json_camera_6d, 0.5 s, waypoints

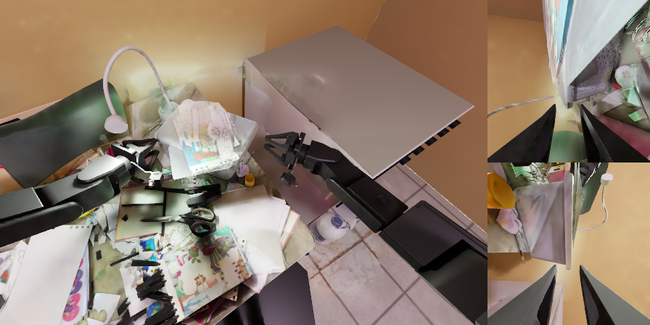R 71 -57 566, -91 -34 25, -4 -53 -85, 35. L -247 -42 540, 40 -55 73, -15 75 64, 37. Base. Camera 564, 1 -50 -86
{"right": {"position": [0.071, -0.057, 0.566], "rotation": [-0.422, 0.780, -0.462, -0.042, -0.525, -0.850], "gripper": 0.035}, "left": {"position": [-0.247, -0.042, 0.540], "rotation": [0.905, 0.363, -0.221, -0.145, 0.752, 0.643], "gripper": 0.037}, "base": [0.000, 0.000, 0.000]}

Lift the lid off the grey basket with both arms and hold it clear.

{"right": {"position": [0.071, -0.057, 0.566], "rotation": [-0.416, 0.780, -0.468, -0.030, -0.526, -0.850], "gripper": 0.035}, "left": {"position": [-0.251, -0.043, 0.543], "rotation": [0.907, 0.364, -0.211, -0.154, 0.753, 0.640], "gripper": 0.037}, "base": [0.000, 0.000, 0.002]}
